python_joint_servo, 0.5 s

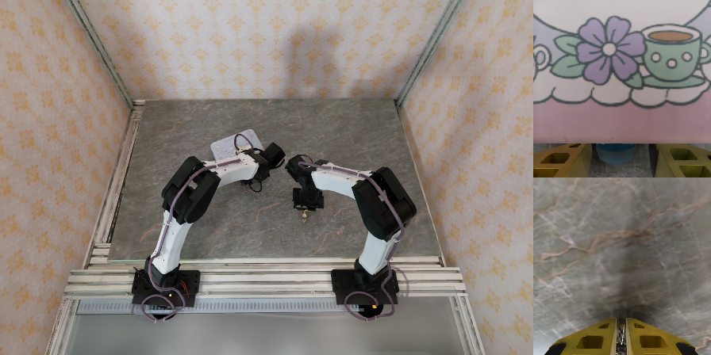R joints 34 103 58 -45 1 39, 246 -140 13, 0 -1 -100, -9 -100 1, 4. L joints -40 124 85 -38 -28 -65, 381 59 24, 46 23 -86, 43 -90 0, 36. Camera -162 6 963, 49 -1 -87, -1 -100 1
right.servo_j([0.591, 1.798, 1.020, -0.792, 0.011, 0.681])
right.gripper.move(0.004)
left.servo_j([-0.692, 2.170, 1.490, -0.670, -0.497, -1.142])
left.gripper.move(0.036)

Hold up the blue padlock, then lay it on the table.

right.servo_j([0.612, 1.747, 0.985, -0.764, 0.045, 0.718])
right.gripper.move(0.030)
left.servo_j([-0.680, 2.168, 1.511, -0.706, -0.452, -1.134])
left.gripper.move(0.000)
